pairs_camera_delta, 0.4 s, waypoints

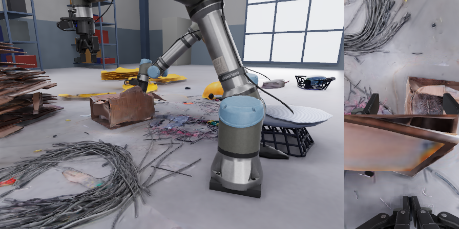R -229 -48 1541, -20 98 -6, -84 -14 53, 7. L -356 -222 995, 1 96 26, -73 -17 66, 87. Camera 377, 0 -96 -26

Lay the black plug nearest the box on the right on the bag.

R: position x=+20 y=-105 z=+9 rotation rx=+0.0 ry=+0.1 rz=+0.0 grip=-7 | L: position x=+0 y=+0 z=+0 rotation rx=+0.0 ry=+0.0 rz=+0.1 grip=+1
